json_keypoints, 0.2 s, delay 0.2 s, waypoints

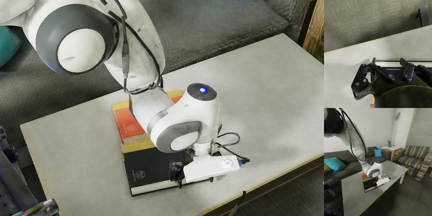R 579 -127 21, -3 -6 -100, -91 41 0, 88. Camera 122 -556 974, 43 55 -72, 79 -62 0
{"arm": {"points": [582.9, -119.2, 141.1, 628.5, -148.9, 21.3, 530.3, -104.2, 21.4]}}

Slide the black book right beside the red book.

{"arm": {"points": [591.0, -108.3, 141.1, 638.1, -135.9, 21.3, 538.0, -95.3, 21.3]}}
